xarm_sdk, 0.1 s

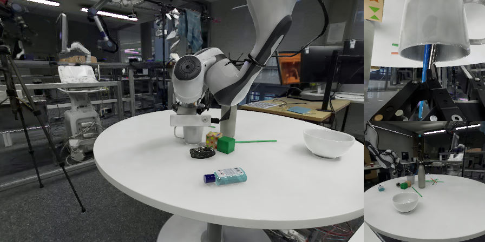R 731 171 123, 68 -49 -55, 59 81 0, 34. Camera 80 622 305, 81 -52 -26, -54 -84 1
arm.set_servo_cartesian([730.8, 170.8, 123.3, 179.9, 56.7, 143.8])
arm.set_gripper_position(327)

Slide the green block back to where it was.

arm.set_servo_cartesian([711.5, 179.3, 161.9, 180.1, 53.0, 147.3])
arm.set_gripper_position(332)
